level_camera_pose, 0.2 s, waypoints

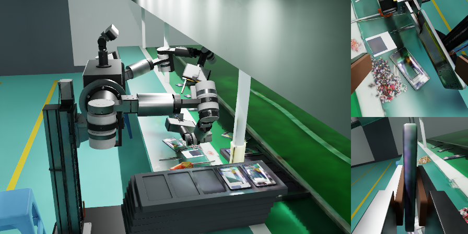R 1 696 1900, -20 -2 98, 95 23 20, 8. L 78 599 2016, -33 71 -62, -94 -24 23, 74. Camera 878, 0 34 94, 100 0 0
R500674725480498598595523520008 L519650754467571438406476523074

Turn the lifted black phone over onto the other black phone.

R498679725470504595593479530000
